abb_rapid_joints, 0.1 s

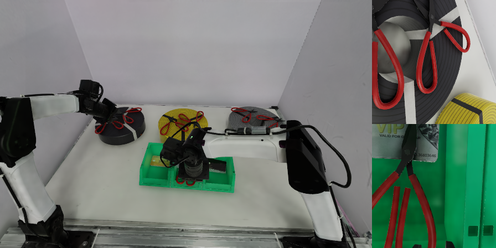R joints 68 124 101 -64 18 70, 215 -22 75, 31 -6 -95, -7 -100 4, 17. L joints -3 104 76 -19 13 -61, 488 341 145, 64 -26 -72, 55 -51 67, 30. Camera -170 7 662, 76 1 -65, 2 -100 1
T_ROB_R: MoveAbsJ [67.7,124.2,101.5,-63.9,18.1,70.2], vmax, fine, tool0;
T_ROB_R: g_MoveTo 16.7;
T_ROB_L: MoveAbsJ [-2.5,104.5,76.0,-19.2,13.2,-60.8], vmax, fine, tool0;
T_ROB_L: g_MoveTo 30.4;

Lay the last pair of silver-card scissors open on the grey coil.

T_ROB_R: MoveAbsJ [67.7,124.9,102.3,-64.4,18.5,70.3], vmax, fine, tool0;
T_ROB_R: g_MoveTo 15.8;
T_ROB_L: g_MoveTo 30.9;
